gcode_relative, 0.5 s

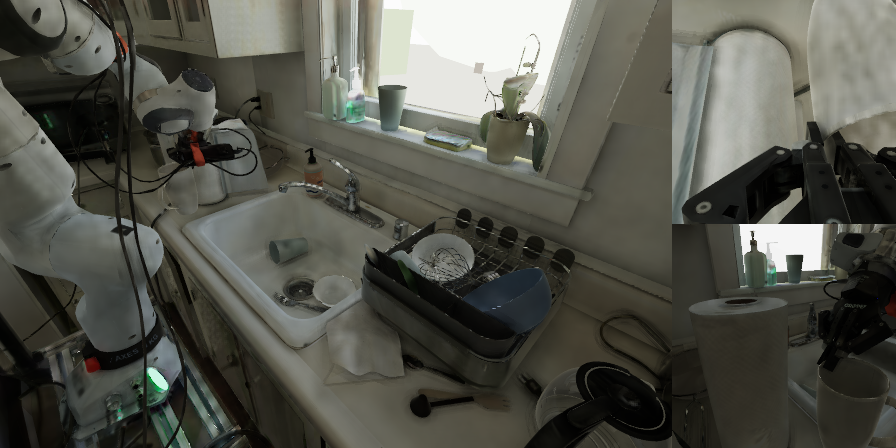R 331 418 185, 1 62 -78, -99 9 5, 6. Camera 4 -594 577, 58 61 -54, 73 -69 -1

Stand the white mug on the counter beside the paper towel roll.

G91 G1 X-2.7 Y13.5 Z-6.7 A0.2 B0.7 C-0.2 S0.0
